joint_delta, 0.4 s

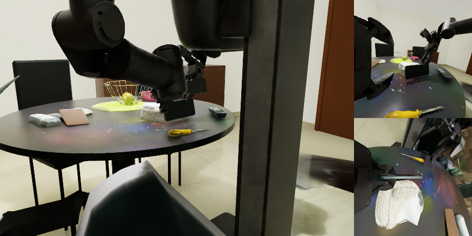R joints -18 -46 33 -101 5 28 82, 338 -187 87, -22 52 -83, 97 4 -23, 11. L joints 15 43 -66 -120 -72 40 14, 271 7 146, 83 -52 -19, -21 3 -98, 92. Camera -563 632 296, 74 -63 -23, -65 -76 0

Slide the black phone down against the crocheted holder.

R481518512541508480499490 L511515503488503503509500
